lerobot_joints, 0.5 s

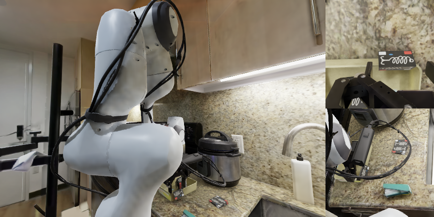R joints 41 0 -9 -158 1 158 -57, 328 201 54, -1 0 -100, -100 4 1, 78. Camera -100 -287 404, 59 80 6, 81 -59 -4
{"j1.pos": 40.6, "j2.pos": -0.3, "j3.pos": -9.3, "j4.pos": -158.4, "j5.pos": 1.2, "j6.pos": 157.9, "j7.pos": -57.1, "grip.pos": 99}

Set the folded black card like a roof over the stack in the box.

{"j1.pos": 42.3, "j2.pos": -0.4, "j3.pos": -10.9, "j4.pos": -158.2, "j5.pos": -0.3, "j6.pos": 157.9, "j7.pos": -56.1, "grip.pos": 100}
